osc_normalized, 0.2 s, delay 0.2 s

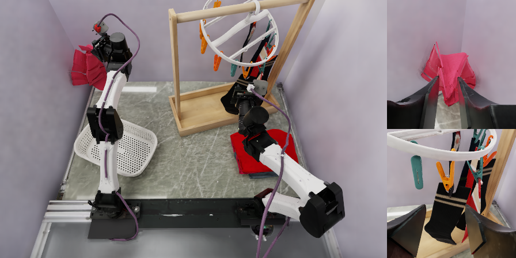R 369 -209 368, 98 -11 18, -12 -99 2, 55. L 621 424 327, 48 87 1, 87 -48 2, 27. Camera -176 5 957, 52 -2 -85, 0 -100 2

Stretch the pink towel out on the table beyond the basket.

[0.000, 0.000, 0.000, 0.000, 0.000, 0.000, -0.25, -0.021, -0.042, -0.098, 0.000, 0.010, 0.001, 1.00]
